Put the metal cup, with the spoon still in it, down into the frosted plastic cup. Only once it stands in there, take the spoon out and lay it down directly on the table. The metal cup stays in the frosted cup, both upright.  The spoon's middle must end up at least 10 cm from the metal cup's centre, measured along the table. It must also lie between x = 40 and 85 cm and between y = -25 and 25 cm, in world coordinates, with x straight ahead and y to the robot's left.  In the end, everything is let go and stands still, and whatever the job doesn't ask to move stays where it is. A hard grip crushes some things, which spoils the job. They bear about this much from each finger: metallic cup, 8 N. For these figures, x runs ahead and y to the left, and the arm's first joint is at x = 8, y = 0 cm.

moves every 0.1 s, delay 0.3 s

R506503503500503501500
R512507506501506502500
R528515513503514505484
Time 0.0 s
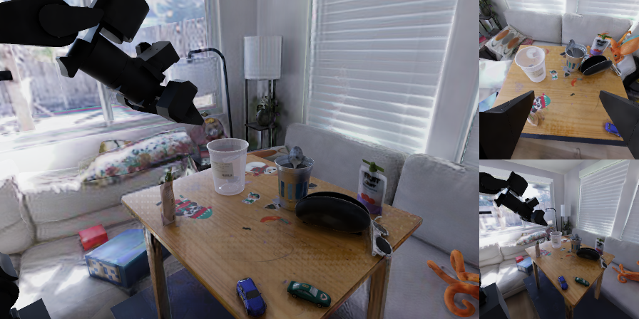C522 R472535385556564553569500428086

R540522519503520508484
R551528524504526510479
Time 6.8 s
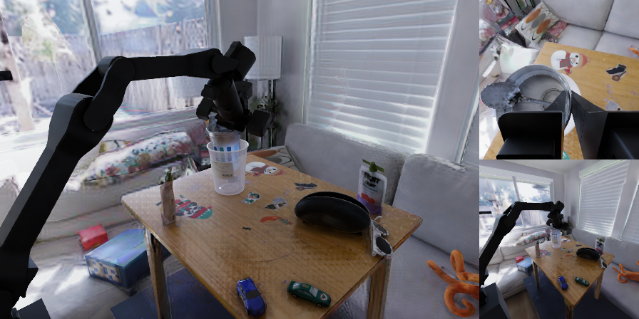C522 R496561441520575563587517453005

R502513502498500501500
R500507501499500501507
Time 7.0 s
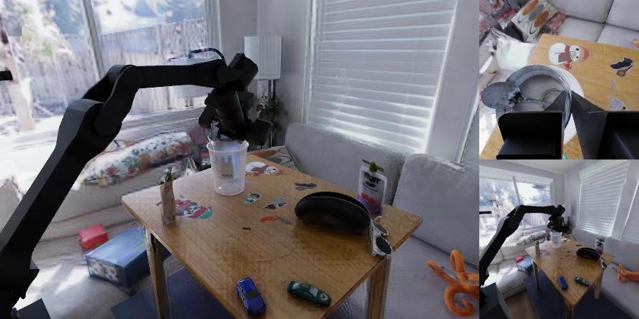C522 R497567442518578560586517452005

R499502501500500500507
hold
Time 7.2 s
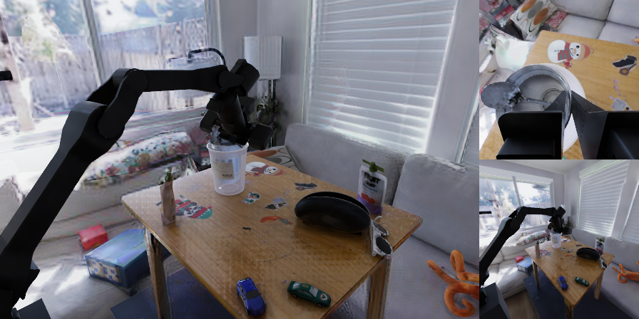C522 R497570442517579559586517452005

hold
hold
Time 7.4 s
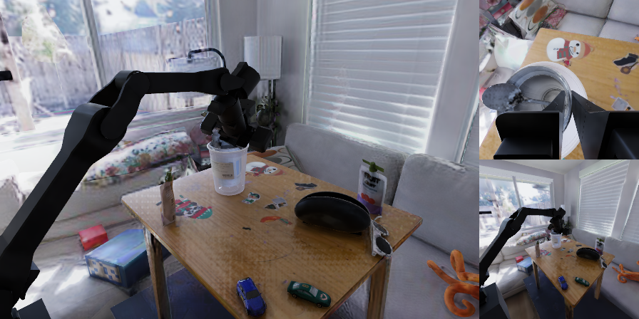C522 R497571442517579559586517452009

hold
hold
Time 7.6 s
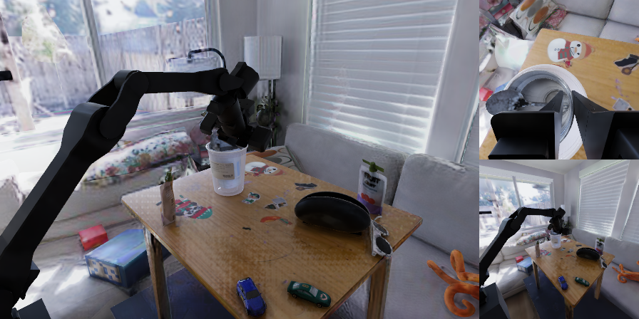C522 R497571443517579559586517452011

hold
hold
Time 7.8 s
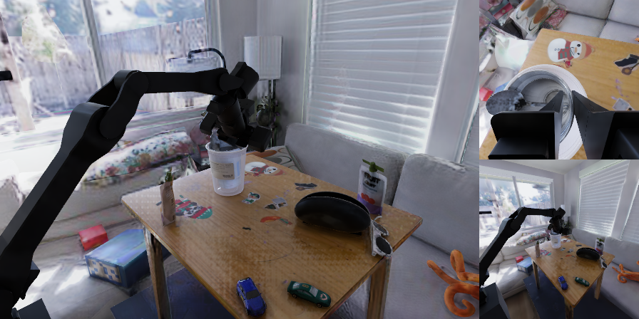C522 R497571443517579559586517452011

hold
R500494499
R500488498501500499500
R497477496502502498500
R494470495502503497500
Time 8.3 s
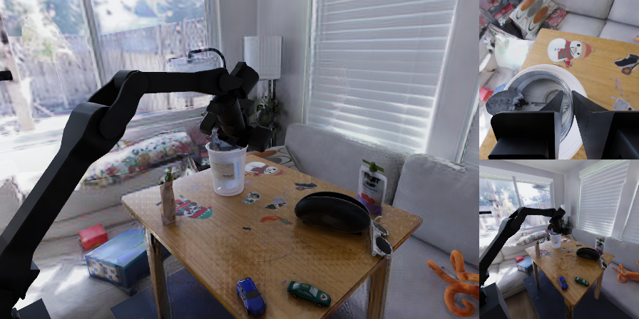C522 R497571443517579559586517452011

R479472493499510495505
R467478492495517494505
